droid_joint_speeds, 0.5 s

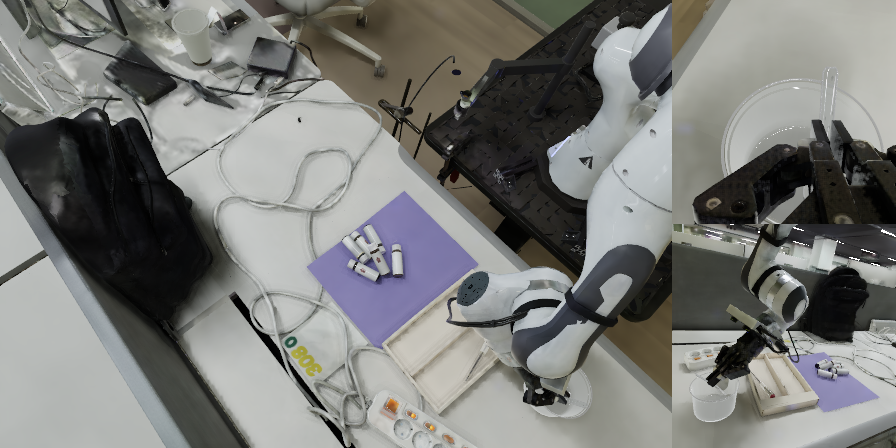R joints 16 32 0 -125 73 126 27, 442 284 78, -20 74 -64, 97 26 0, 11. Camera 847 67 1041, -29 -33 -90, -76 65 1

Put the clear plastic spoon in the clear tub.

[0.00, 0.01, 0.01, 0.01, 0.00, 0.00, 0.00, 0.66]
